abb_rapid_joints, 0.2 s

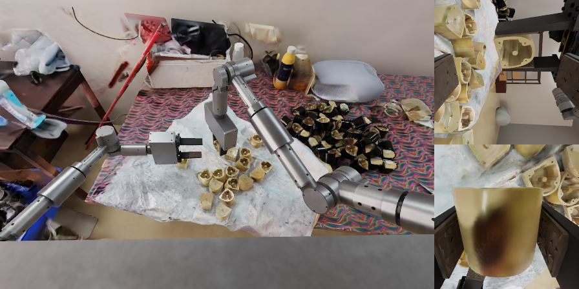R joints 151 -123 -74 -55 -9 105 93, 524 -23 136, -4 -1 -100, -91 -42 4, 46. L joints 64 109 -89 -61 -96 66 12, 516 55 140, 7 -99 -9, -4 -9 100, 78. Torso joints 243. Base. Camera 87 -3 758, 59 -1 -81, -2 -100 0
T_ROB_R: MoveAbsJ [151.0,-123.3,-74.0,-54.9,-9.0,105.3,93.1], vmax, fine, tool0;
T_ROB_R: g_MoveTo 46.1;
T_ROB_L: MoveAbsJ [64.5,108.5,-88.8,-60.7,-96.1,65.6,12.2], vmax, fine, tool0;
T_ROB_L: g_MoveTo 77.7;
Set_torso [242.9];
Set_base [0.0,0.0,0.0];

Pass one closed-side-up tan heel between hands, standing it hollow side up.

T_ROB_R: MoveAbsJ [151.5,-124.6,-73.7,-55.5,-11.0,105.8,101.1], vmax, fine, tool0;
T_ROB_R: g_MoveTo 1.1;
T_ROB_L: MoveAbsJ [65.1,109.8,-89.2,-61.1,-97.0,64.7,10.7], vmax, fine, tool0;
T_ROB_L: g_MoveTo 78.0;
